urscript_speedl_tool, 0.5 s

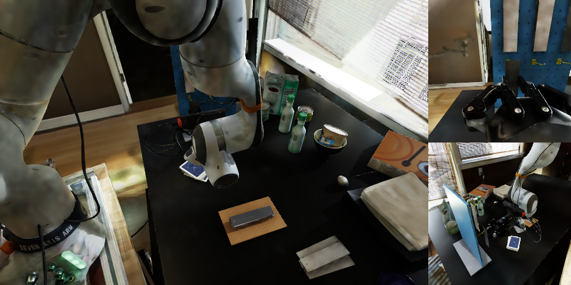R -82 473 723, -30 0 95, 95 0 30, 31. Camera 626, -2 65 76, 100 2 0

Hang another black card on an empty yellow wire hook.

speedl(in_tool([0.000, 0.000, 0.012, 0.00, 0.00, 0.00]), a=5)
rq_move(255)
